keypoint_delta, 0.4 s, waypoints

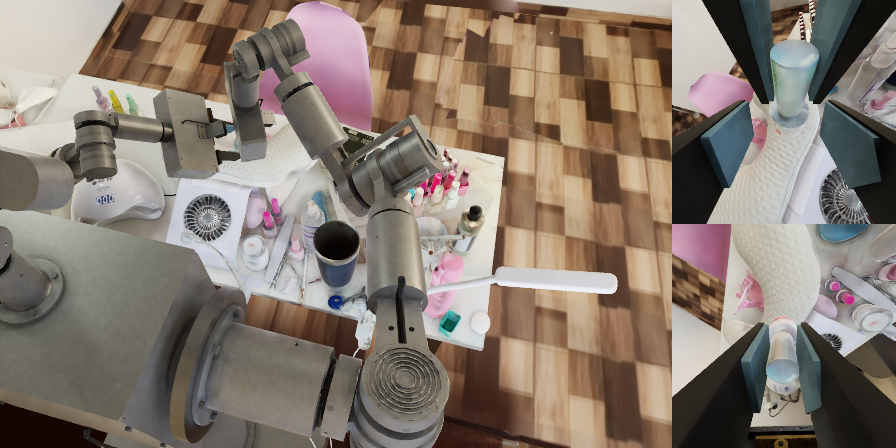R -178 789 660, -17 94 29, 23 32 -92, 19. L -207 810 663, 62 67 40, 24 33 -91, 52. Camera 1049, 0 86 51, 100 0 0

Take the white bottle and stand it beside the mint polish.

R501499500502504488496496512 L509513506491489530506512469
